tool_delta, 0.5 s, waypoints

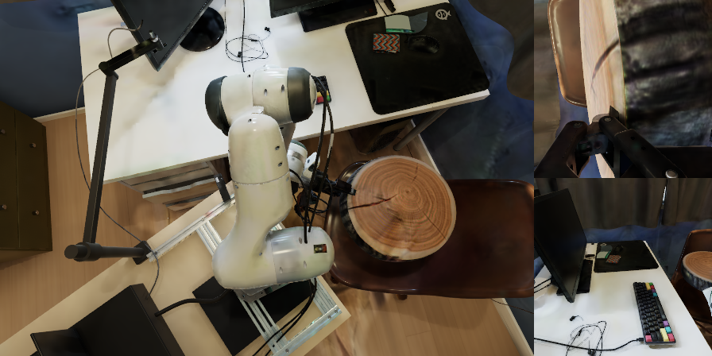R 273 1077 200, 92 22 -33, -21 98 6, 69. Camera 1046, -3 97 24, 100 3 0

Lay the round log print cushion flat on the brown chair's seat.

R512621556496508504462
